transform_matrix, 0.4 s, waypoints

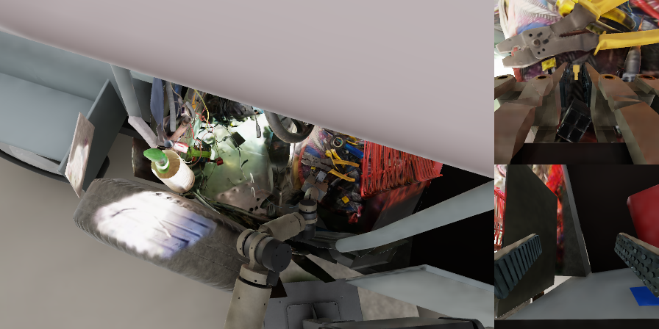R 256 -519 344, 56 0 -83, -51 -78 -35, 76. L 615 36 29, 56 -39 -73, -59 -81 -2, 13. Camera 175 433 1329, 36 -8 -93, -7 -100 6
right matrix: 0.646 -0.514 0.564 0.256 -0.625 -0.781 0.004 -0.519 0.438 -0.355 -0.826 0.344; gripper: 0.076
left matrix: 0.582 -0.586 0.564 0.615 -0.438 -0.810 -0.390 0.036 0.685 -0.020 -0.728 0.029; gripper: 0.013

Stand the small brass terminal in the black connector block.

left matrix: 0.585 -0.592 0.554 0.615 -0.446 -0.806 -0.389 0.037 0.677 -0.019 -0.736 0.028; gripper: 0.000
